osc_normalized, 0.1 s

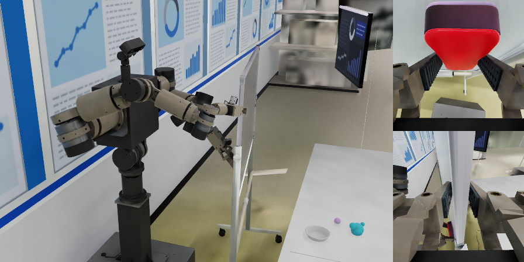R 532 -12 506, 12 96 -27, 99 -13 -2, 21. L 493 58 230, 60 8 -80, 14 -99 1, 50. Camera 935 -1682 1036, -32 88 -34, 94 34 0

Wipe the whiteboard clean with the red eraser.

[0.000, 0.000, 0.000, 0.000, 0.000, 0.000, 0.61, 0.002, -0.006, -0.003, 0.000, 0.000, 0.000, -0.20]
